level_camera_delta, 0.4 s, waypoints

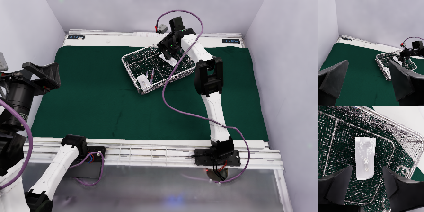R 61 808 747, -35 81 48, 67 -14 73, 65. L -347 440 349, -3 -4 100, 97 -25 2, 86. Camera 869, 0 89 45, 100 0 0

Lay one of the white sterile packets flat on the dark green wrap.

R497505494489503509501 L500500500
